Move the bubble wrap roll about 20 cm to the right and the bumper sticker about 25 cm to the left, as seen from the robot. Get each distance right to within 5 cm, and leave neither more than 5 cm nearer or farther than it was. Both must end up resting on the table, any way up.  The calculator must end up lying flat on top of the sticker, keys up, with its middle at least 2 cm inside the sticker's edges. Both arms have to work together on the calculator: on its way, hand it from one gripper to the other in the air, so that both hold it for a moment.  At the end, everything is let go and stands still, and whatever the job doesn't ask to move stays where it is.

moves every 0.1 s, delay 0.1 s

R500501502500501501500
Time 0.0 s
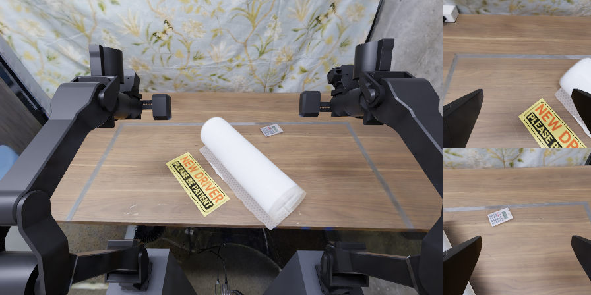C547 R569590369502564577600501496086 L444591369501565576600500499087

R498502508498502504500
R497504517496505507500
R495507526495507510500
R493512534493510513500
R491518540491512515500
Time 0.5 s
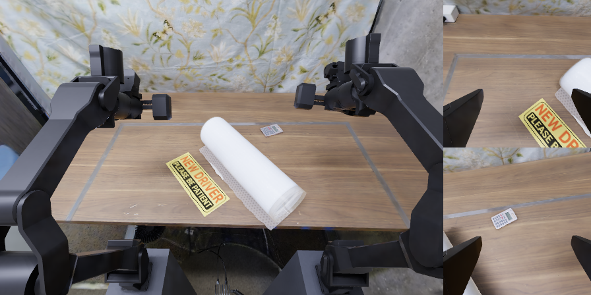C547 R567593377500569573599512488086 L444591369501565576600500499087

R490523543490514517500
R488530546490516517500
R486537547489518517500
R485543546488518516500
R485548542488519515500
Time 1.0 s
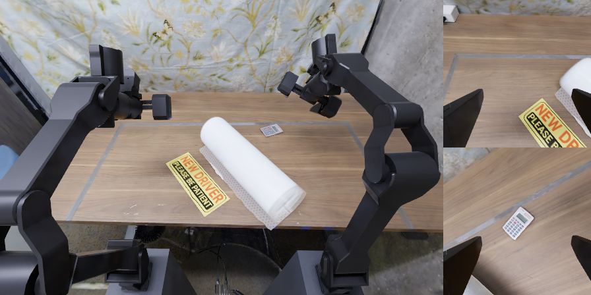C547 R561608399497581559584534458086 L444591369501565576600500499087

R485551538489519514500
R484552533489518512500
R485551527490517510500
R488547521491516508500
R490539516493513506500
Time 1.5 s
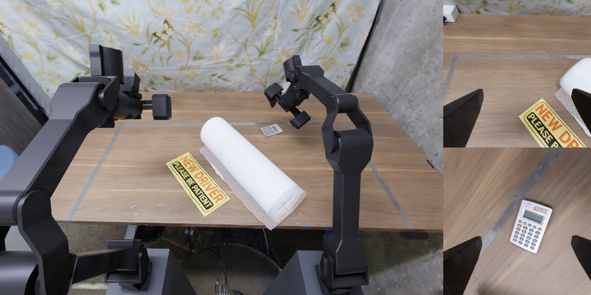C547 R554635415496590543558537428086 L444591369501565576600500499087

R492529511495509505500
R496518506497505503500
R498507502
hold
hold
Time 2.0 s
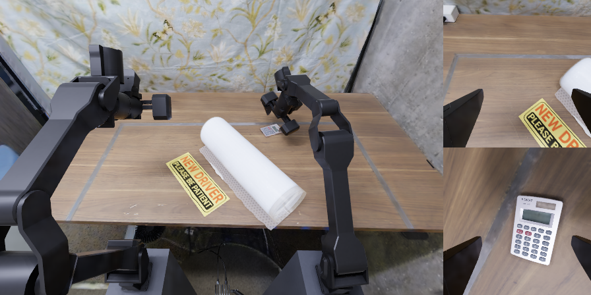C547 R551646419495593537547534419086 L444591369501565576600500499087

hold
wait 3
R499501502500500500460
R499503504500500500460
R496507506500500500460
R496511507500500500476
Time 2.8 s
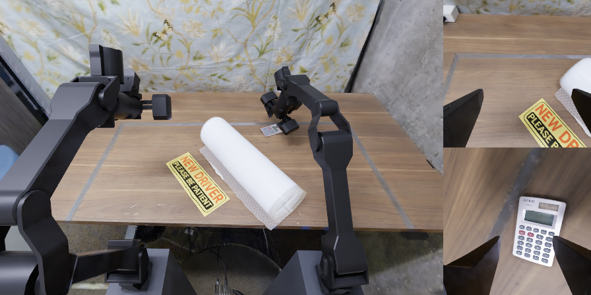C547 R551646420495593537547535419039 L444591369501565576600500499087

R495511507
R497512505
R499513504
R499515503
R500512501
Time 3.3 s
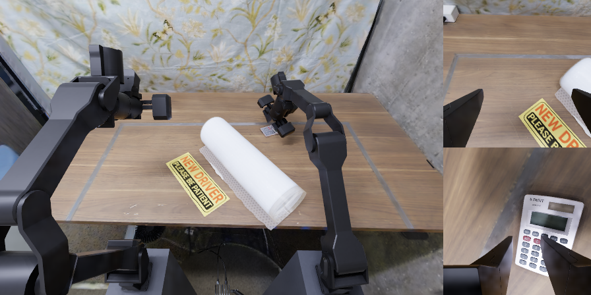C547 R549653423495593537547535419026 L444591369501565576600500499087

R499508500
R500505497
R500503495
R500503490
R500504485
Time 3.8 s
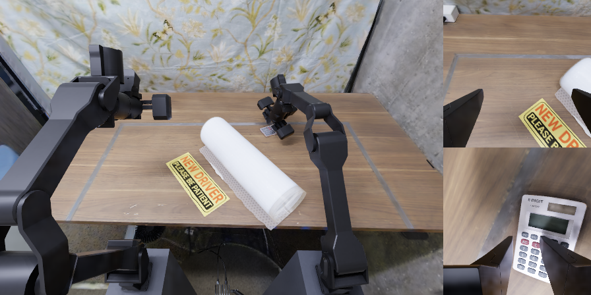C547 R549654422495592538547536420026 L444591369501565576600500499087

R500505484
R500505484
R500504484
R500504483
R500505483
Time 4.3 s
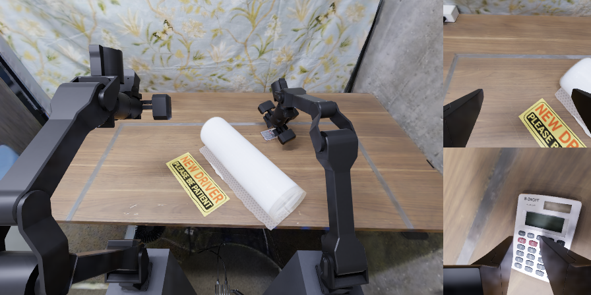C547 R549654415495592539547536420025 L444591369501565576600500499087

R500505485
R500504485
R499505484
R500504484
R500505483
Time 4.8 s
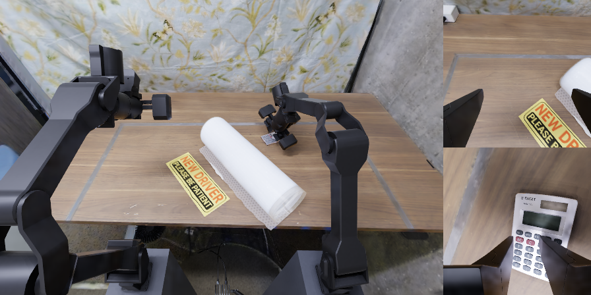C547 R549654408495592539547537420025 L444591369501565576600500499087

R500505483
R500504483
R500505483
R500505484
R501504486
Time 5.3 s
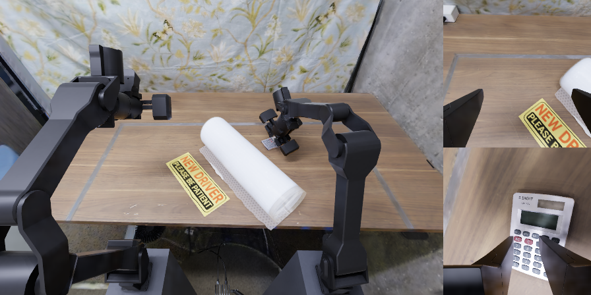C547 R549654401495592539547537420025 L444591369501565576600500499087

R500505487
R500505490
R500505492
R501505492
R500502494
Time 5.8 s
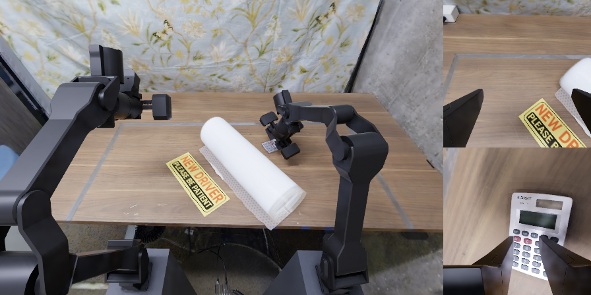C547 R549654397495592540547537420024 L444591369501565576600500499087

R500500496
R501496497497501500500
R501492498
R501491498492502502500
R502492497486502504500
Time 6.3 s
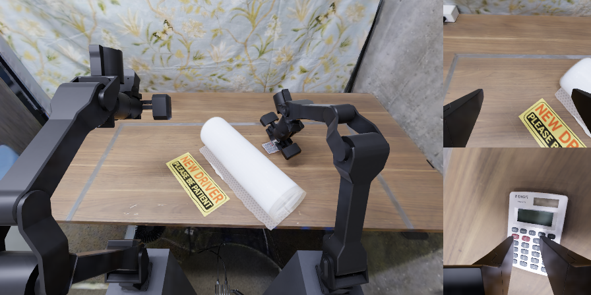C547 R549652396495593535547534418024 L444591369501565576600500499087

R502493496483503505500
R503496496483504505500
R502496496482504505500
R503496496482504505500
R502496497486503504500
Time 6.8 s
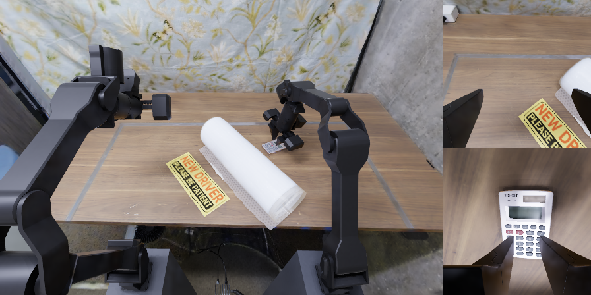C547 R550650394488599507540512409024 L444591369501565576600500499087

R502498497490502503500
R501499499495501501500
hold
hold
hold
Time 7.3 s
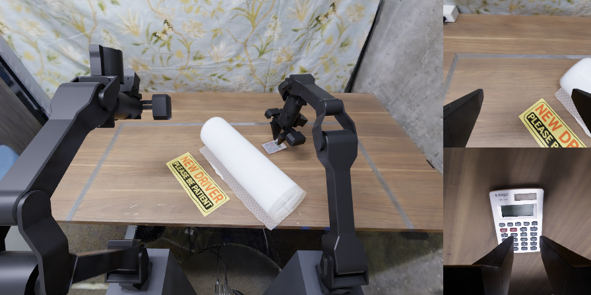C547 R550649393485599496537502407024 L444591369501565576600500499087

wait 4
L505508502499500499500
L518530505495500498500
L536558506491500497500
L549580500488500497500
L554591488487500499500
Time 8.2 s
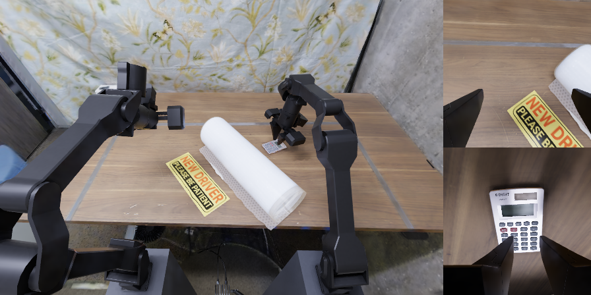C547 R550649393485599496537502407024 L453607370503571570600497499087

L551591474488500501500
L541581466490500503500
L527563467493500503500
L515538477497500502500
L505515490
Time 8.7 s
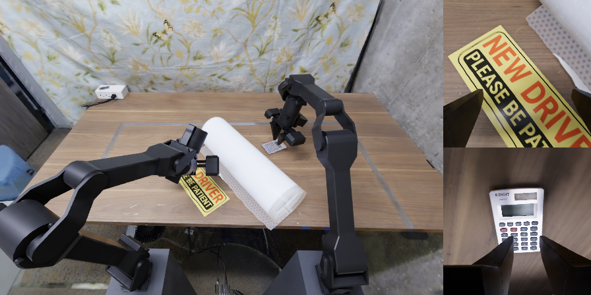C547 R550649393485599496537502407024 L473645356500582557600500499087

L501503499
L500500501
hold
hold
hold
R500500499500500500540 L500502500500500500482
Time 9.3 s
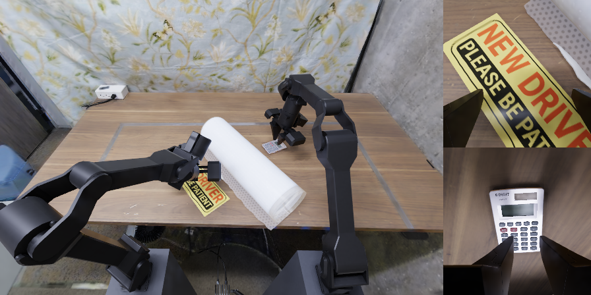C547 R550649393485599496537502407024 L474647355500582557600500499087

R500500500500500500540 L499504501500500500482
R502501501500500500540 L499509501500500500495
R503501503500499500525 L499511501500500500506
R506503504500498500512 L499513501
R507503506 L500511501
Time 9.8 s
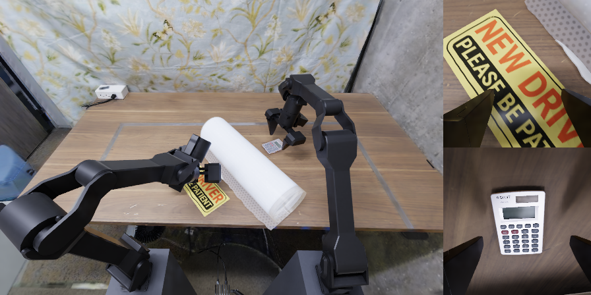C547 R551649394485599496537502407084 L474650356500582558600500499067

R507503506500498500500 L499512500
R506503505500498500500 L500510500
R505502504500498500500 L500509499
R504503503 L499506500
R503505503500498500500 L500505499
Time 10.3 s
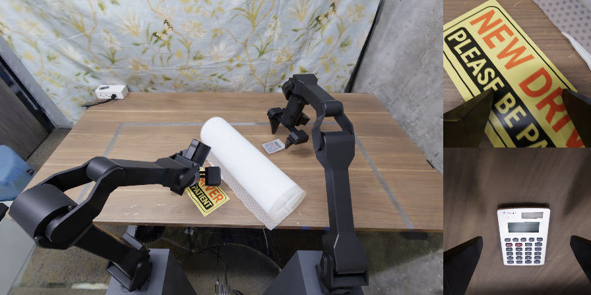C547 R554650396485599496540502408084 L473655356500582558600500499068

R504505503 L500504500
R503503503 L500503499
R501503502 L500502499
R501504501 L499502499
R501505500 L499503499
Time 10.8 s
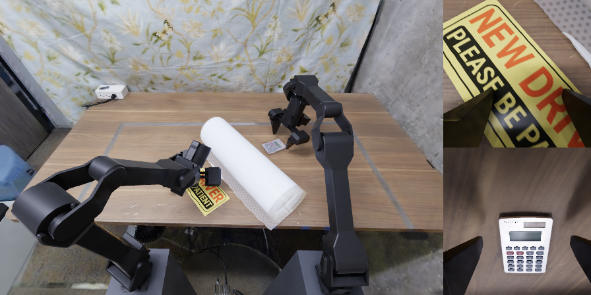C547 R556652398485599496541502409084 L473656356500581558600500500068

R501506501 L499502499
R500504500 L500502499
R500504500 L499502499
R500504500 L499501499
R500505500 L500502498
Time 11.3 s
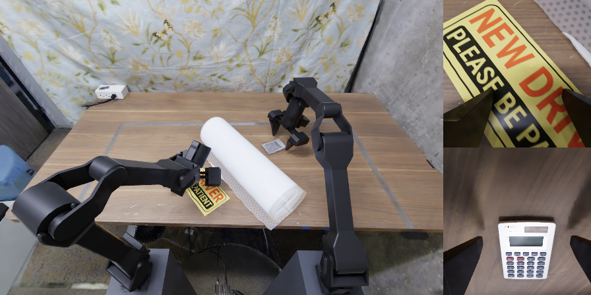C547 R556654398485599496541502409084 L473656356500581559600500500068

R500506500499499500500
R500506499
R500505499
R500504500
R500504500
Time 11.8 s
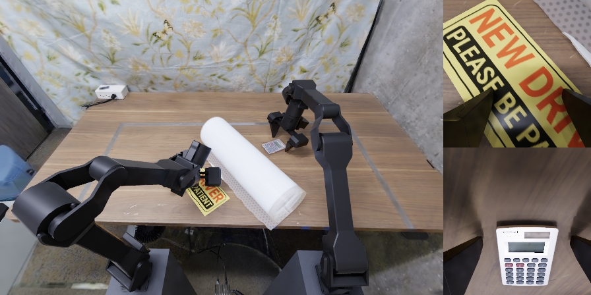C547 R556657398485599495542502409084 L473656356500581559600500499068

R500502500
hold
L499502499
hold
hold
R500500500500500500460 L497501499
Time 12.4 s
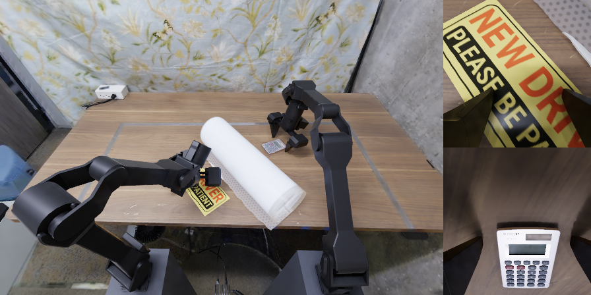C547 R556657398485599495542502409084 L473656356500581559600500499068

R500500500500500500460 L494501499
R500500500500500500460 L490502499
R500500500500500500460 L486502499
R500500499500500500460 L484502499
R500500500500500500460 L488502498
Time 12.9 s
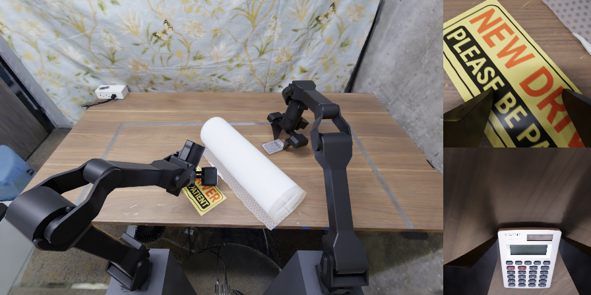C547 R556657398485599495542502409052 L470655357501581559600500499067

R500498500500500500460 L489502499
R500495501 L488501499
R500490500 L486501499
R500486500502500501490 L485502498
R500485499 L484501499
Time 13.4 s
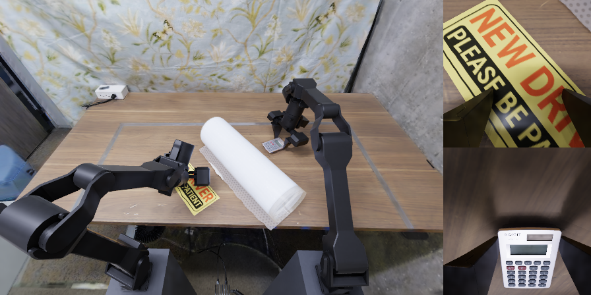C547 R556655398485599495542502409052 L464655357501581558600500499067

R500486499502500501490 L484502499499499501500
R499485499503500501490 L485502498
R499484500503500501490 L485501498
R500488500 L487501499
R499489497502500501490 L487502499
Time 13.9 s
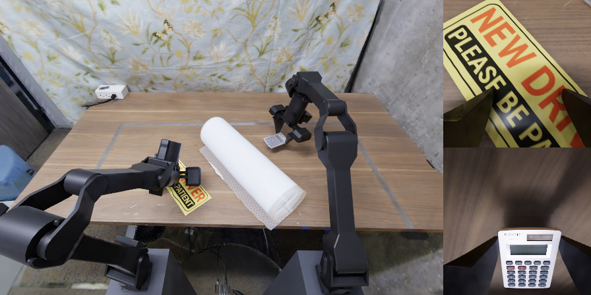C547 R556647398484599499542506409052 L457655356500581558600500500067

R497488494503499502490 L485501499
R496488492503499502490 L484501499
R497487493 L484501499
R497488492502500501490 L484502498
R496487492503500502490 L484501498
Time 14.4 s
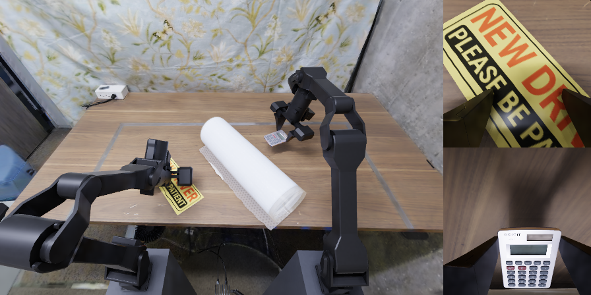C547 R555641394482598502543510410052 L450655357500581558600500499067

R496488492503500502490 L485501499500500501500
R497488493 L485501499
R498492495501500501490 L490501499
R497493495502499501490 L489501499
R497491492502500501490 L487502498
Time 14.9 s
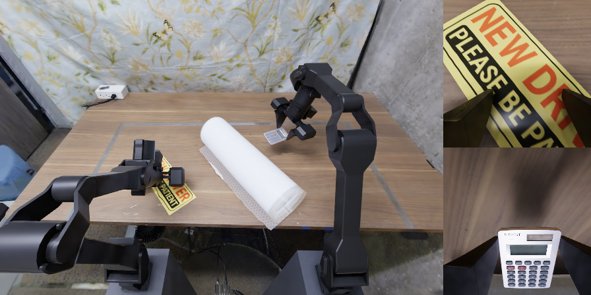C547 R553636391479598506542515411052 L443655356500581558600501499067

R496489491503500502490 L484501499
R496489491503500502490 L485501499
R495489491 L484501499
R495489491502500501490 L484501499
R495488491503500502490 L485501499
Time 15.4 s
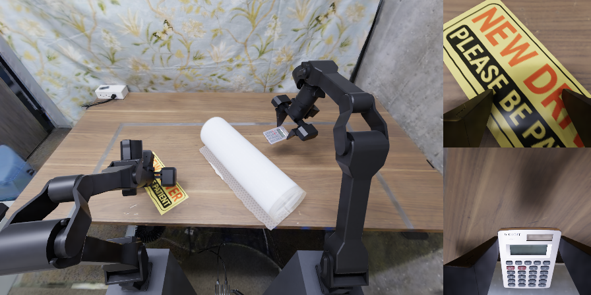C547 R551630387477597510543519412052 L437655356500581559600500499067

R496490491503500502490 L485501499
R498493494 L489501499
R497493494501500501490 L489501499
R496491492502500501490 L487500500
R496489490503500502490 L485501499499500501500
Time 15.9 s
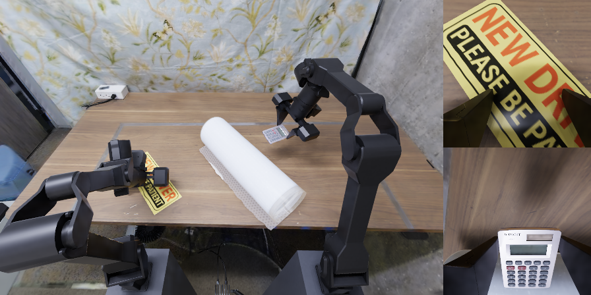C547 R550626383475596514542524412052 L430655356500581559600500499067

R496489489 L485501499
R495489490502499501490 L484501499
R495489491503499501490 L484501499
R496490491503500502490 L484501499
R497490491502500502490 L484500499
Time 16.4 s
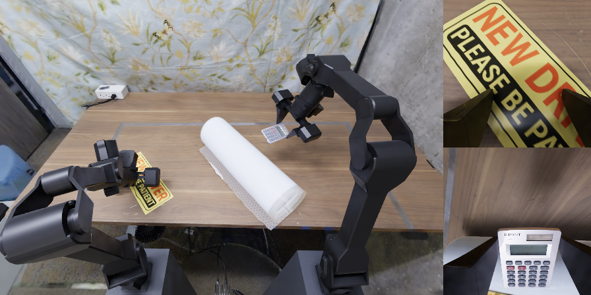C547 R547620379473594518542529414052 L423655356500581558600501499067

R497493494 L489501499
R497493494502500501490 L490501499
R496491491 L487500500
R496489490503500501490 L484501499
R496489491503500502490 L484501499
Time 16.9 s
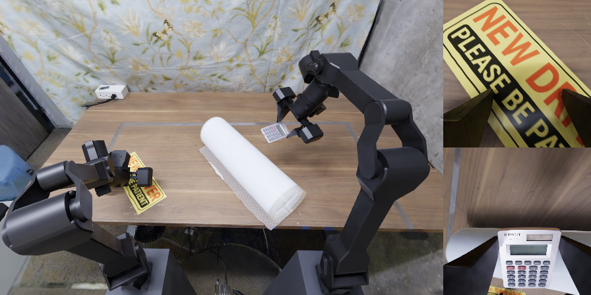C547 R546615375471593521542532415052 L417655356500581558600500499067

R496489491503500502490 L484501499500499501500
R495490490 L485500499
R496491492502500501490 L488501499
R497492493502500501490 L490501500
R497492492502500501490 L493500500
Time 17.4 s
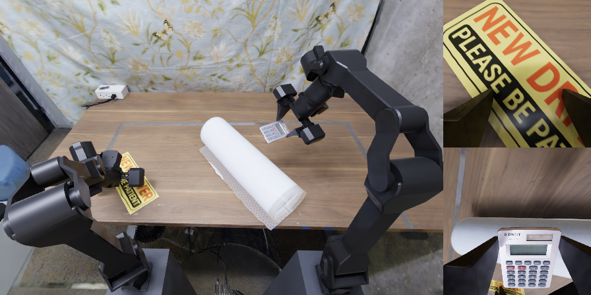C547 R544610370469592525541537417052 L410655356500581558600501500067

R497491492502500502490 L495498499
R497491492 L498496499
R496490492502500502490 L499492500
R496490491503500502490 L500488500
R495489490503500501490 L499485501
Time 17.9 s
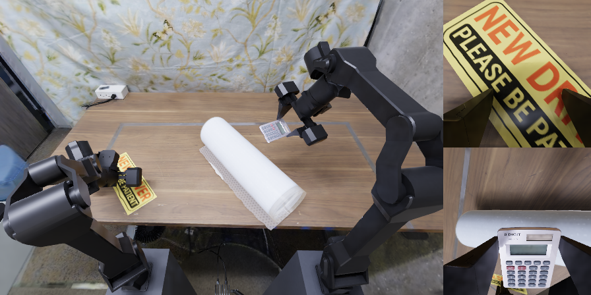C547 R542605366466590528540541418052 L409653356500582557600501500067

R495489490503499501490 L499484501
R495489490 L499484501
R496490490502500502490 L499484501
R496490491502500502490 L499485501
R496489491503500502490 L499485501
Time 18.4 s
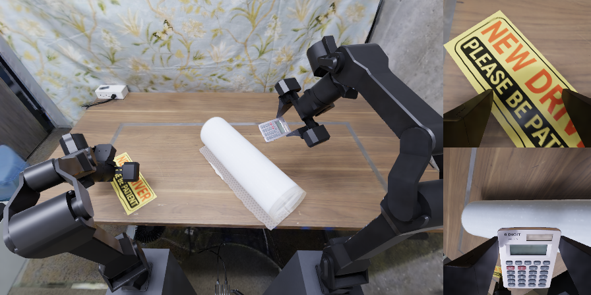C547 R540600362464588532540545420052 L409647356500582557600501500067

R497493494 L498489501
R498494494 L499491501
R497494494501500501490 L500489500
R497493495 L499490500
R498495496 L499495500
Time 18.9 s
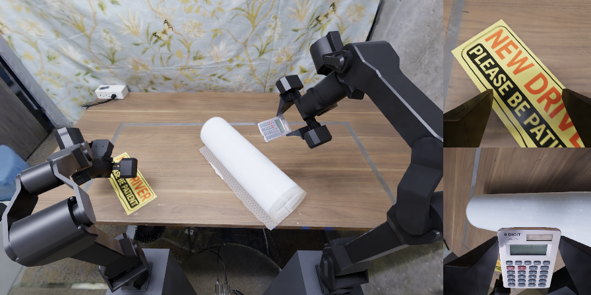C547 R539596358462586534539548421052 L409643356500582557600501500067

R499496497501500500490 L499497501
R499496497 L499496501
R499496497502500501490 L499496501
R499497498 L499496501
R499498498 L499497501
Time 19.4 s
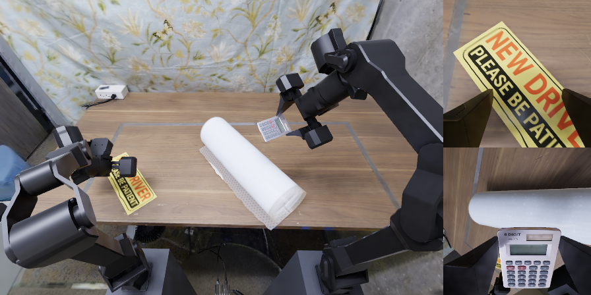C547 R538594357462585536539550422052 L409642356500582557600501500067

R498497497 L499498501
R499498497 L499498501
R499498499 L499498501
L499498501
hold
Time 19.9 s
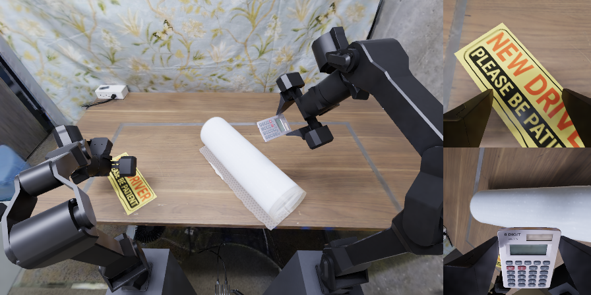C547 R537593356461585536538550423052 L409641356499582557600501500067

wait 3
L502499501500501500500
L507497505500503502500
L514494510500505503500
L521491515501508504500
L528487519501511505500
L536485521502513506500
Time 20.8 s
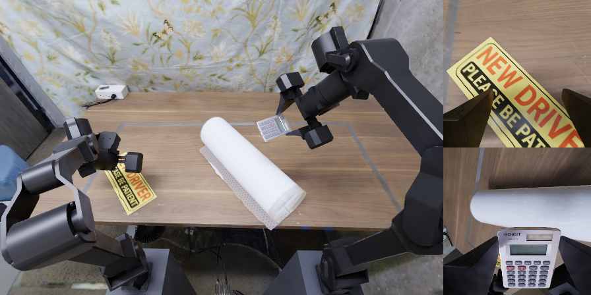C547 R537593356461585536538550423052 L415638361501581558599506491067

L543481522503515508500
L550479521504516508500
L557477519504517508500
L564475515505519508500
L569472510507519508500
